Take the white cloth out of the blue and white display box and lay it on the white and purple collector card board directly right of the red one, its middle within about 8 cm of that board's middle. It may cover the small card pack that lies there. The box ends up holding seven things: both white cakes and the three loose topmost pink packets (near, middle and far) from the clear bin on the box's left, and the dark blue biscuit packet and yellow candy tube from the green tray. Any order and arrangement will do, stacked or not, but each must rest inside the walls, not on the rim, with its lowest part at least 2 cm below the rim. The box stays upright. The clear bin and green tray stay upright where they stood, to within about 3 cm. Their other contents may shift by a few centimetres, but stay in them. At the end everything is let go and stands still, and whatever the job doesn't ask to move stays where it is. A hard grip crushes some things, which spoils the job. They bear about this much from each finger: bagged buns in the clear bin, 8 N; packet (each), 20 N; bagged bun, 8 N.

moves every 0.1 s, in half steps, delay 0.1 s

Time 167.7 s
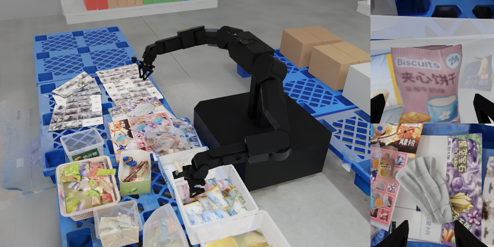C534 R437759755467586461452521585047e523700801 L503788548470595512476480595093e591717542

L506550509
L508534509
L510522510
L508512511502500498495
L508510511502500498495
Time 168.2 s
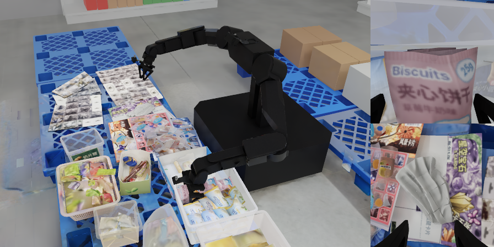C534 R437759755467586461452521585047e523700801 L502794548471595512475480595093e589720543

L506510511502500498495
L505504505502500500495
L503502504502500500495
L502500500500500500495
L498496498500500500495
